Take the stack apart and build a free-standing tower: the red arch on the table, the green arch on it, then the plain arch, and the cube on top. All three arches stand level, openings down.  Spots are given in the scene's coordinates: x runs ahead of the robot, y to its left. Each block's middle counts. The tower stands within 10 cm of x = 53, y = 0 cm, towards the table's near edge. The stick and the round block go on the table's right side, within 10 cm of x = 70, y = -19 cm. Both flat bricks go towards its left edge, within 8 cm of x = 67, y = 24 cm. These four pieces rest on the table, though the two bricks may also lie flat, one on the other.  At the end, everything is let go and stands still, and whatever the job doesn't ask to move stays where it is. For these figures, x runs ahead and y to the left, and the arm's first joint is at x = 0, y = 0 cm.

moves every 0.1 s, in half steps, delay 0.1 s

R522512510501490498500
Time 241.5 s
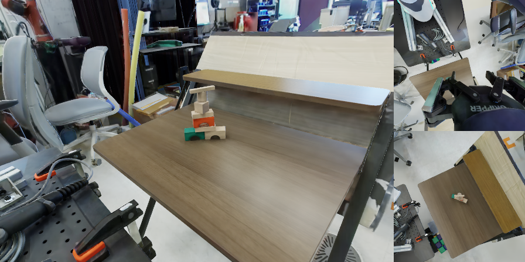C527 R422476363488598517451479585088e359402256

R543524517499480497500
R583548535498460493500
R617570549497446490500
R640588561495434490500
R649600570492428491500
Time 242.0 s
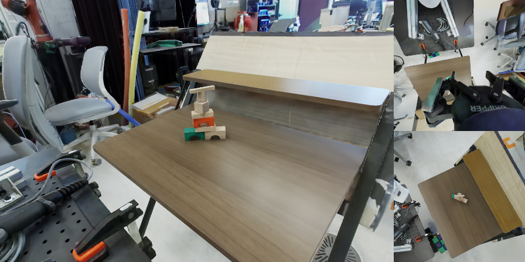C527 R432482366489598515436481575088e366399263

R654608576492424491500
R653610578493422489500
R652612580495420490500
R650612579496420488500
R651610577496420488500
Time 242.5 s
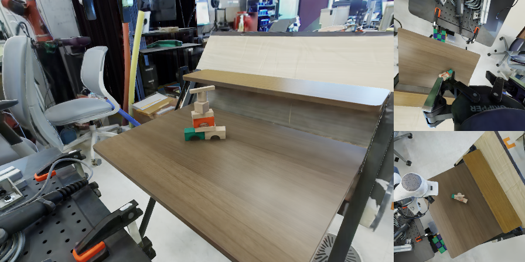C527 R458503376490599507408488538088e389396286

R654608576494422485500
R656606575494422485500
R658606575496422486500
R647594570498430489500
R639584565497436490500
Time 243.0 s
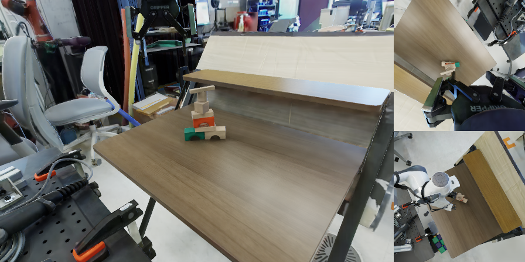C527 R482523387495600501400496491088e409406306

R615562554499454491500
R592542546498468493500
R562520536500482494500
R540504526501490496500
R524494517501494496500
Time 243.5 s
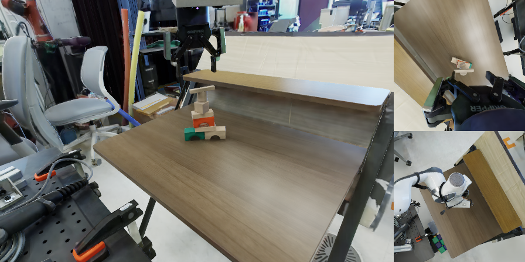C527 R498534394499600499405498469088e422417317

R516490510
R513490506
R511492504
R509494503
R506498502
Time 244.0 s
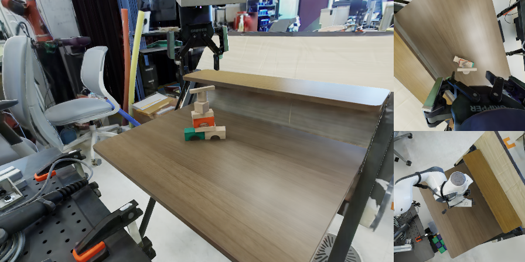C527 R500534395500600500405500468088e422418318

hold
hold
hold
hold
hold
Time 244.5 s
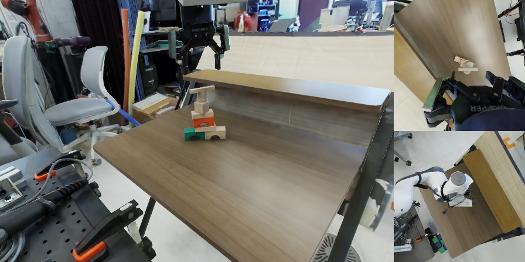C527 R500534395500600500406500467088e423418318

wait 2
R499516504
R499534508
R501550511
R502558511
R507552511
R507542511
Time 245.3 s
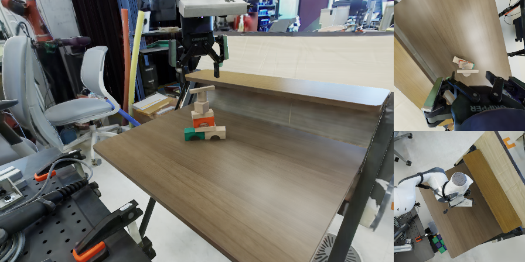C527 R499540396498600499406498466088e424421320

R509528510
R508518509
R508510509
R508504507
R506502506
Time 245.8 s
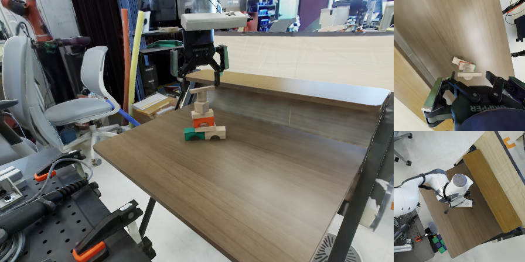C527 R499545396498600498406498466088e426423321

R506502506
R506502506
R506502506
R505502504503500499460
R501504503501500498460
R500502500500500500460
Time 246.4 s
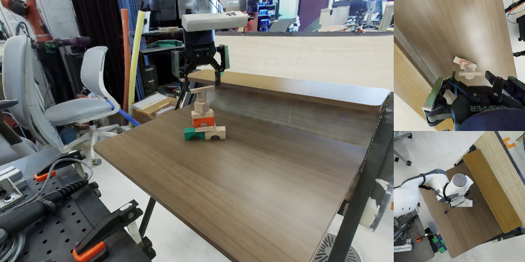C527 R500545397499600500406499466081e426423321

R500502500500500500460
R498502499500500500460
R498502499500500500460
R499482497500502500460
R499462497500506500490
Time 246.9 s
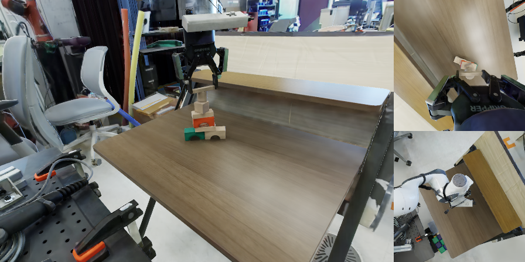C527 R500545397500600500406500466068e426423321

R528454480500524500490
R556446460500540500490
R589472433499558502490
R610500415498572506490
R614538414500580506490
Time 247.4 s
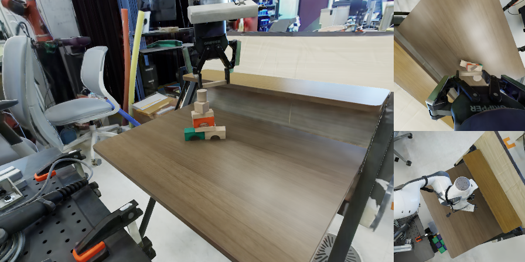C527 R510541392503600500401503485068e428424320

R617568424499582508490
R611596437502584507490
R607610448502584507490
R598622462502582505490
R593628471503580503490
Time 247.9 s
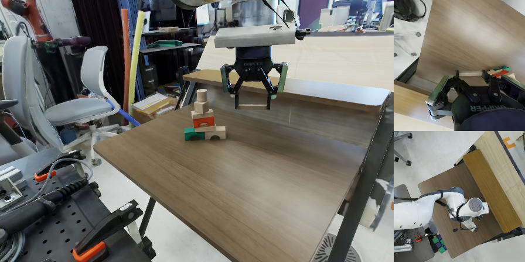C527 R531554374501600499407501536068e438435320

R573622485504572501490
R558614497504564501490
R539590509503546499490
R528570516503530499490
R519546519504516499490
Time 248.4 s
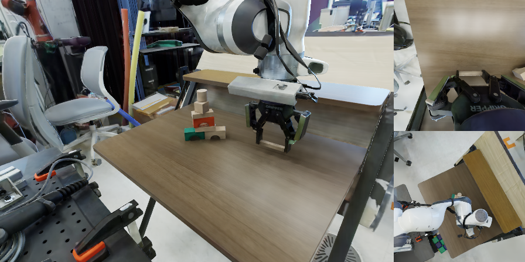C527 R540577367499600498428501570068e447453322

R515530518504510499490
R514518515504506499490
R511512512504504499490
R509510511
R506510508
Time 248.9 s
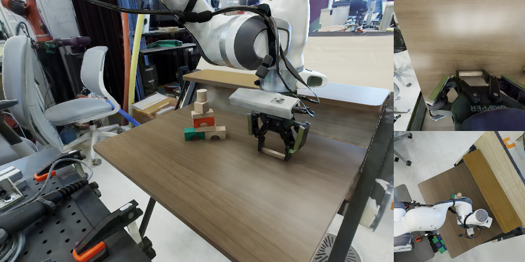C527 R542582369500600499431501572068e448459323

R506510508
R504510508
R504510508
R504510508
R504510508
R504510506
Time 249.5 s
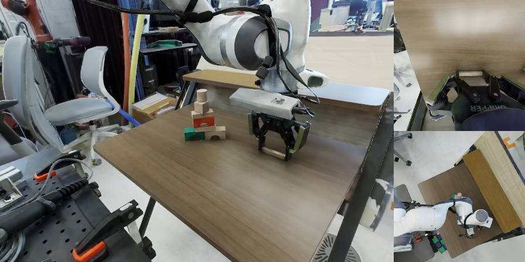C527 R542582369500600500432500573068e448459323

R502508505
R501508503
R499508502
R499508502
R497508501
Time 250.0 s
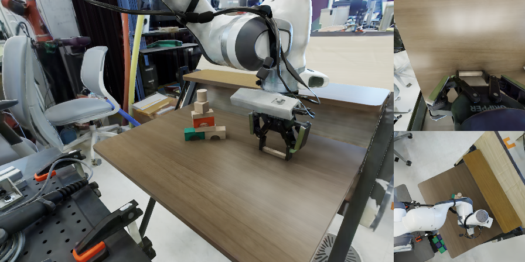C527 R543582370500600500432500574068e448460323

R497508501
R497506501499500502521
R497504501499500502521
R497502501499500502521
R499496502499500502513
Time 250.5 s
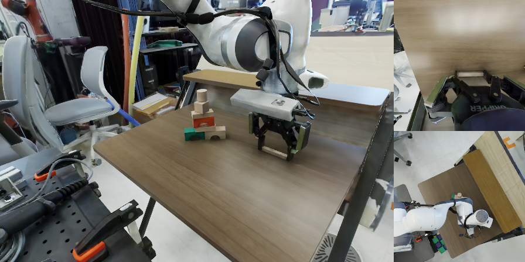C527 R543583370500600500432500574080e448460323

R501470503
R501446503
R491416508
R478388509499498502500
R450356523
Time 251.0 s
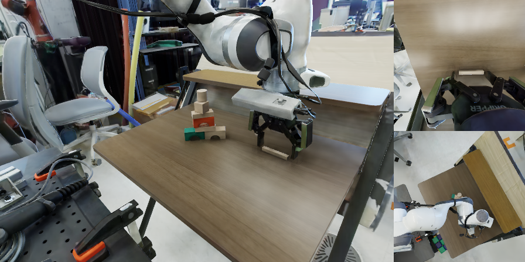C527 R544581371502600501432500574089e448459323

R420336530496496505500
R388330538496494507500
R368334539493494508500
R352346538491494508500
R346360536492494506500
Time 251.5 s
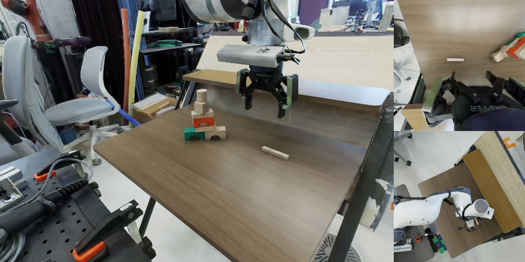C527 R536557383502600504430499572089e440444325

R340380536492494506500
R338398535492496506500
R348428530490496505500
R361452524490496503500
R387474510490496503500
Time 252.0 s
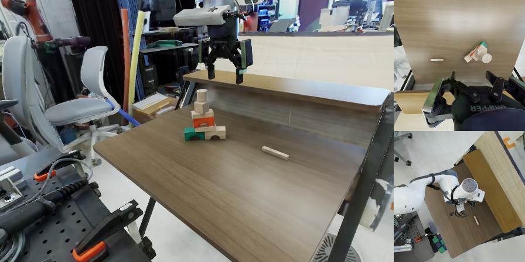C527 R513541398501600503428498570089e427428326

R411490499493498502500
R444490485
R465486478
R477478475
R481474476
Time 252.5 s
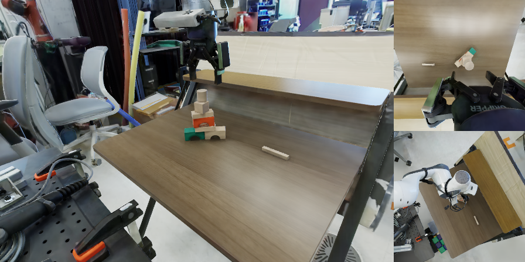C527 R502542402499600501428499569089e422425327

R483472477
R483474477
R481476481
R482482485
R486490491
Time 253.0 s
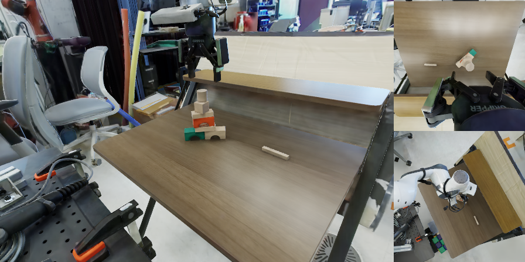C527 R501539400500600500427500569089e421423326

R491498495
R498504499
R504508501
R505506504
R507504504
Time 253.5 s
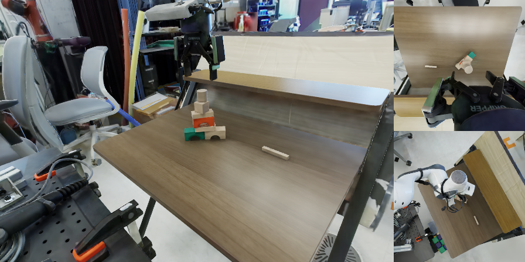C527 R499538398500600500427500569089e420421324

R507504504
R507504504
R507504504
R507504504
R507504504
R507504504
R505502504
R505502504
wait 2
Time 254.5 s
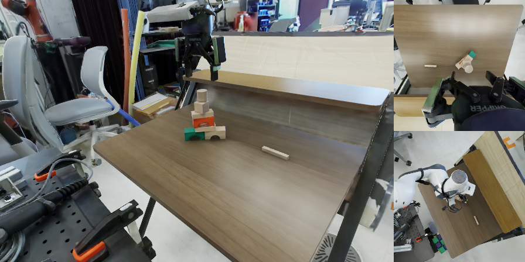C527 R500539399500600500427500569089e420422325

hold
R499498497
R497498497
R497498497
R497498497
R497514497
R497530497
R496542499
R498548499
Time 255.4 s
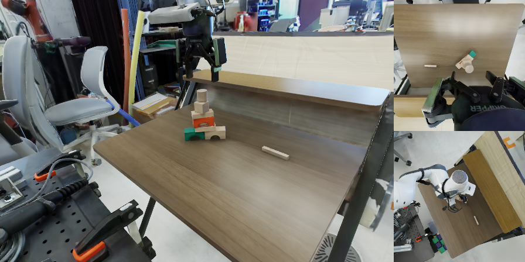C527 R500540399500600499427500569089e421423326

R499544502
R499536504
R499524504
R498516506
R498508506
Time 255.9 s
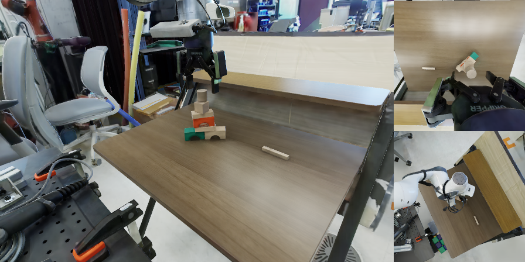C527 R500547398500600498427501569089e422425327

R498506506
R498504506504500501460
R498504506504500501460
R498504506504500501460
R498504506504500501460
